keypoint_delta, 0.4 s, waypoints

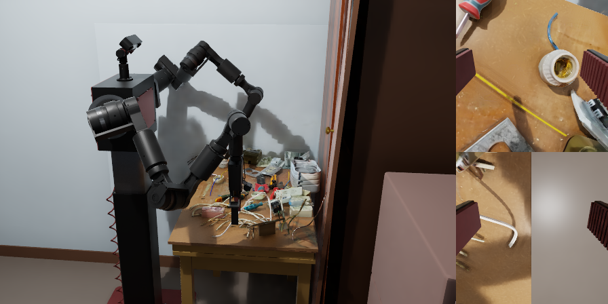R 29 734 1343, 1 100 0, -11 0 -99, 86. L -17 754 2037, -43 89 14, -10 -20 97, 86. Camera 847, 0 34 94, 100 0 0

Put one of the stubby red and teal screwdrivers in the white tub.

R500500500500500500500500500 L412534426567517515467492526
